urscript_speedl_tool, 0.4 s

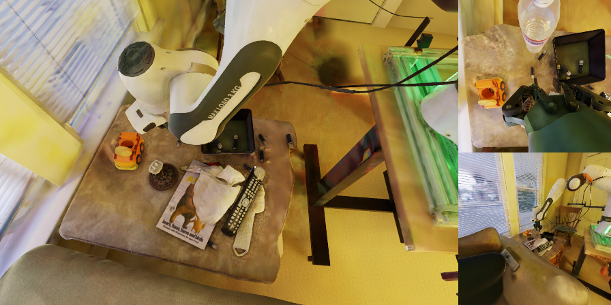R -145 616 388, 3 98 20, 99 0 -14, 46. Camera 721, 0 89 45, 100 0 0

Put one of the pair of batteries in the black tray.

speedl(in_tool([-0.002, -0.006, 0.116, 0.00, 0.00, 0.00]), a=5)
rq_move(121)
